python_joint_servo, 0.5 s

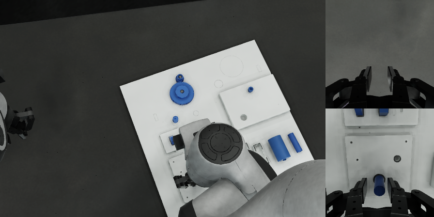R joints 12 -1 18 -168 4 166 -28, 291 -88 52, -1 1 -100, 16 -99 -1, 32. L joints 14 -10 -9 -148 -2 139 -48, 430 290 181, 0 0 -100, 18 -98 0, 26. Camera 157 26 1007, 31 -6 -95, -18 -98 0
right.servo_j([0.202, -0.016, 0.311, -2.925, 0.067, 2.904, -0.495])
right.gripper.move(0.032)
left.servo_j([0.249, -0.172, -0.159, -2.588, -0.040, 2.418, -0.841])
left.gripper.move(0.026)

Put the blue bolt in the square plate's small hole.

right.servo_j([0.201, -0.192, 0.243, -2.915, 0.117, 2.730, -0.625])
